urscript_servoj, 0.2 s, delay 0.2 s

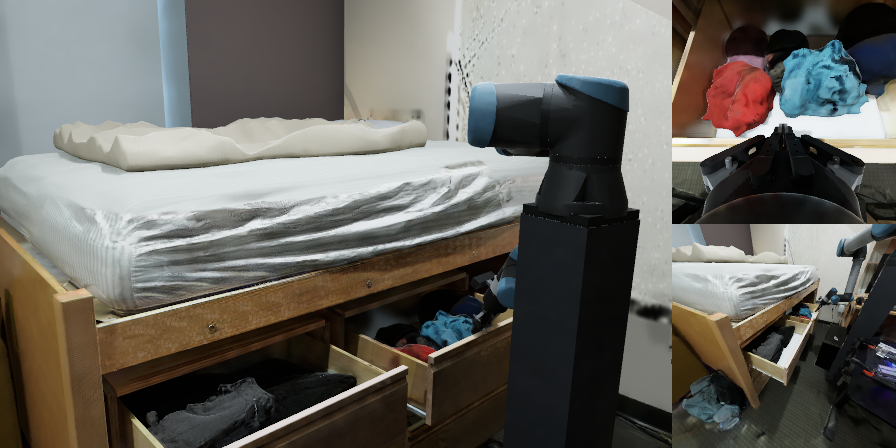R joints -233 7 92 -202 -65 -63, 493 -259 -465, 46 10 -88, 21 -98 0, 1. Camera -623 848 203, 85 -48 -22, -49 -87 0
servoj([-4.0717, 0.1270, 1.6099, -3.5266, -1.1275, -1.0920])
rq_move(251)

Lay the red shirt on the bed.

servoj([-3.8732, 0.0202, 1.6758, -3.5016, -1.3485, -0.5619])
rq_move(206)
